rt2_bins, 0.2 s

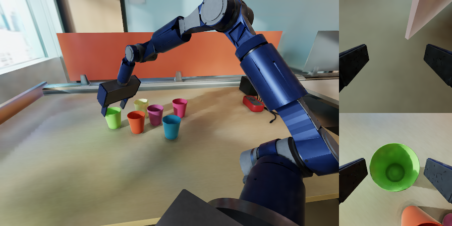R 676 -402 97, 57 -3 -82, -5 -100 0, 86. L 566 384 -516, 74 0 -67, 0 -100 -1, 86. Base. Head -53 28. Camera 89 -41 421, 53 -70 -47, -80 -60 0

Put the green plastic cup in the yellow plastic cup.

0 130 128 126 128 128 128 0 128 128 128 128 128 128 0 128 128 128 128 128
